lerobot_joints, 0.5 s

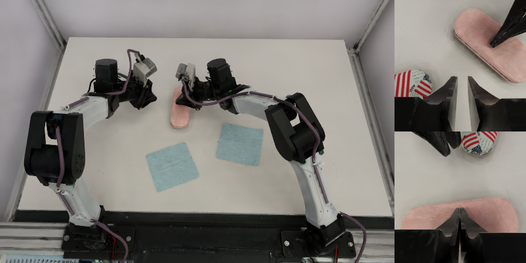R joints 32 133 92 10 -44 -23, 436 103 60, 16 92 -36, 99 -16 2, 0. L joints -4 101 58 9 38 24, 437 183 87, 55 -66 -50, -76 -65 1, 12. Camera -176 17 938, 49 2 -87, 3 -100 -1
{"right_j1.pos": 32.3, "right_j2.pos": 132.8, "right_j3.pos": 92.1, "right_j4.pos": 10.1, "right_j5.pos": -44.2, "right_j6.pos": -22.9, "right_grip.pos": 0, "left_j1.pos": -4.2, "left_j2.pos": 101.5, "left_j3.pos": 58.1, "left_j4.pos": 8.9, "left_j5.pos": 38.4, "left_j6.pos": 23.7, "left_grip.pos": 15}

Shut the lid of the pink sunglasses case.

{"right_j1.pos": 32.3, "right_j2.pos": 128.9, "right_j3.pos": 94.7, "right_j4.pos": 1.3, "right_j5.pos": -43.2, "right_j6.pos": -22.5, "right_grip.pos": 91, "left_j1.pos": -4.2, "left_j2.pos": 101.5, "left_j3.pos": 58.1, "left_j4.pos": 8.9, "left_j5.pos": 38.4, "left_j6.pos": 23.7, "left_grip.pos": 15}
